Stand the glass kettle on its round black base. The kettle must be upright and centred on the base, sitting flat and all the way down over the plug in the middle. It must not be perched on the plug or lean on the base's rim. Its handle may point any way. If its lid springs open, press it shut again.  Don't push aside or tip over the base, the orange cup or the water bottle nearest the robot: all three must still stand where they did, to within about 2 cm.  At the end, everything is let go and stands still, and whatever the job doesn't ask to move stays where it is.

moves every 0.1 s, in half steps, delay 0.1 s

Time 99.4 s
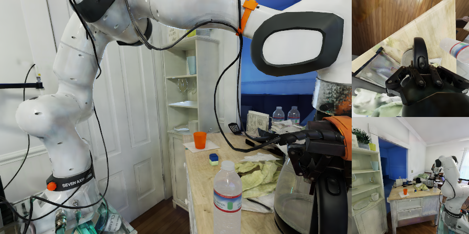C512 R568556322511597520413500549040e464456369

R496500501500498500531
R496506501500500502522
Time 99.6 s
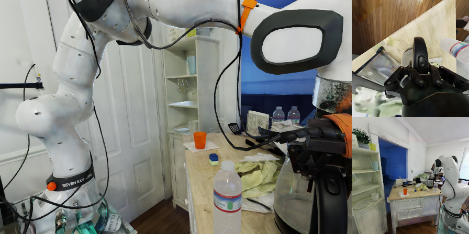C512 R568555322512597520412500548053e464455370

R494518499499500504513
R494522499
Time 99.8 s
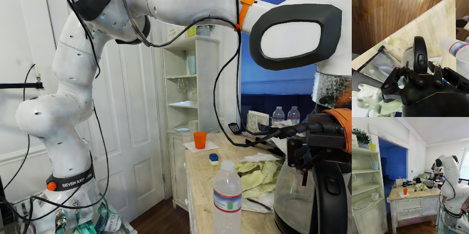C512 R568553322512597520412501548069e463455370

R496520499
R501514496
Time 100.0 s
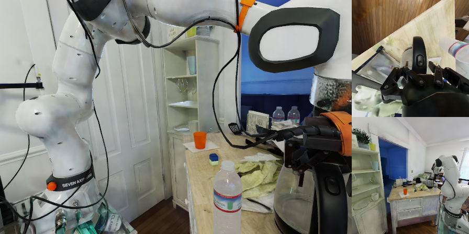C512 R567555323511597521412500548070e463455370

R505508493
R505506493
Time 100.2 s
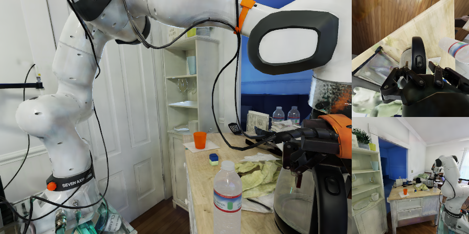C512 R567555323511597521412499548070e463455370

R507502493
R507500493
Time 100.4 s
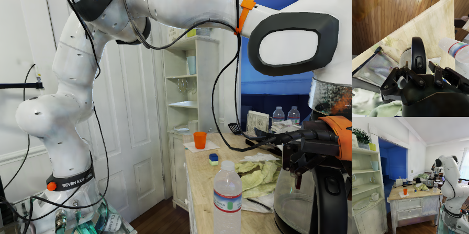C512 R567556323510597521412499548070e464455370

R507498493
R507486493498500500517
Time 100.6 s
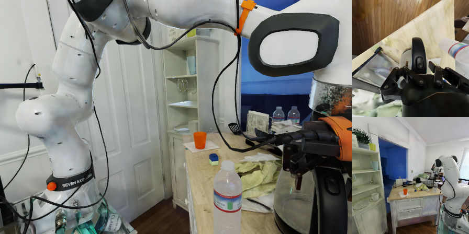C512 R567556323510597520412499548070e464455370

R503474491500500500517
R498448488500500500513
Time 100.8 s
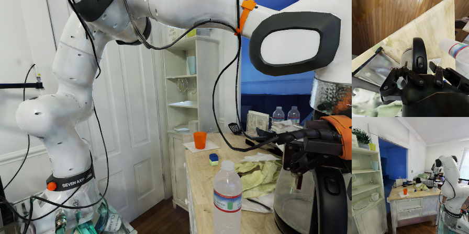C512 R568556322511597520412500548079e464455370

R489426484
R481400483
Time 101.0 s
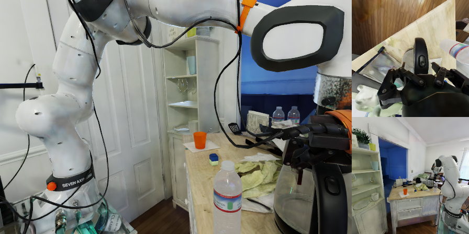C512 R569553321511598518412501547088e464455369

R473378484505502503500
R472380489507504503500
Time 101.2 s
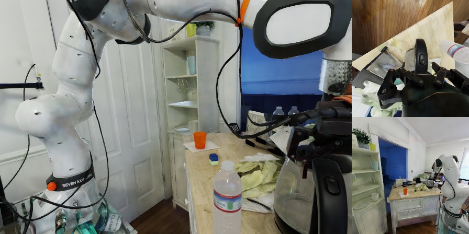C512 R569547319512598517411502546087e463454369

R472390493507504503500
R474428500507504505500
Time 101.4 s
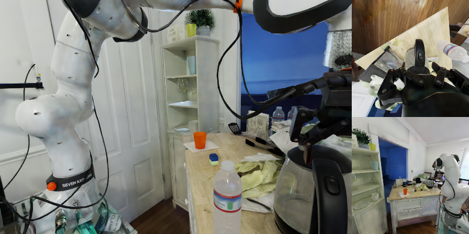C512 R568539317512598518411503546087e461453368

R478460504505504505500
R481484507505504507500
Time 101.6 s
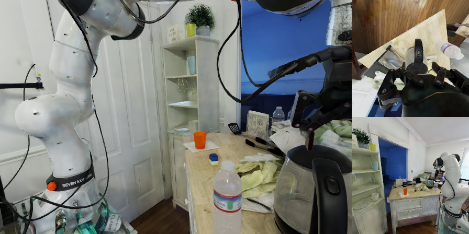C512 R567533316513598518412503547087e459452368

R481492509505504507500
R484494511505504505500
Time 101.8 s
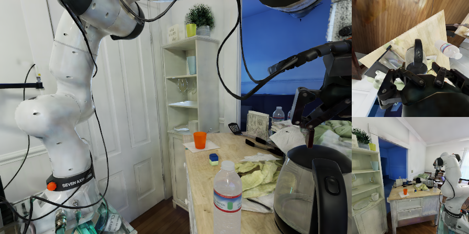C512 R567533316512598518412503547087e459452368

R485492509505504505500
R487492506505502503500
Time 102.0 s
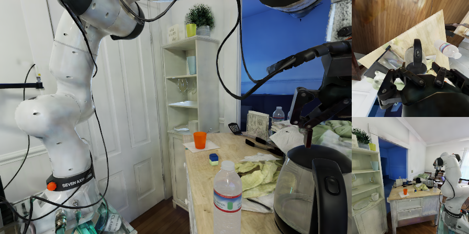C512 R567533316511598519412501547087e459452368

R490492504
R494492503
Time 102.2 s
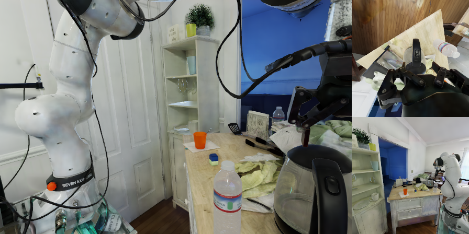C512 R566532317510598519412500548087e459452368

R496494503
R498496502
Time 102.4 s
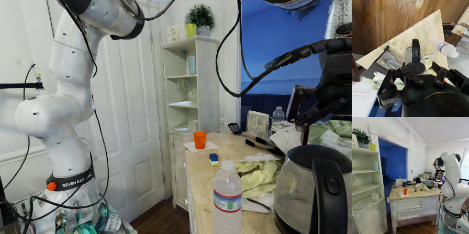C512 R565532317510598520412499548087e459451368

hold
hold
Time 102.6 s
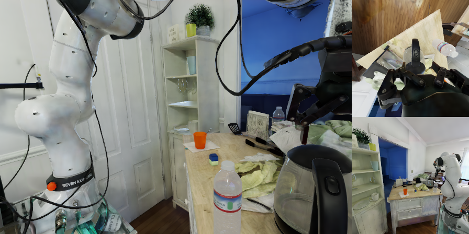C512 R565531317510597520412499548087e458451368

hold
hold
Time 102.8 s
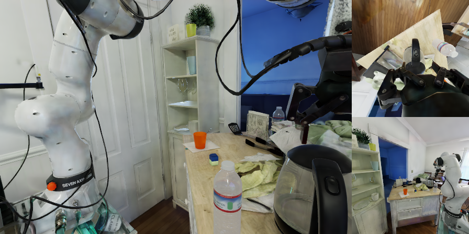C512 R565531317510597520412499548087e458451368

hold
hold
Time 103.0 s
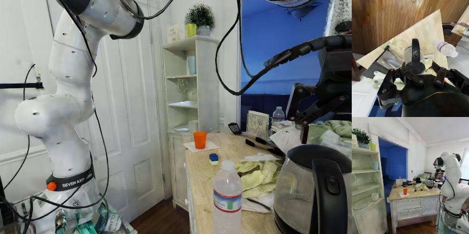C512 R565531317510597520412499548087e458451368

hold
hold
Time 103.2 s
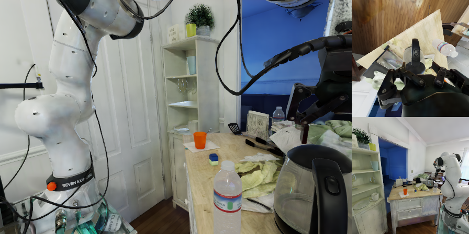C512 R565531317510597520412499548087e458451368

hold
hold
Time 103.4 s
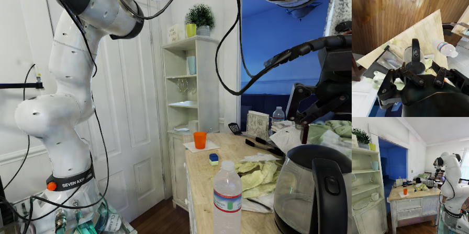C512 R565531317510597520412499548087e458451368

hold
hold
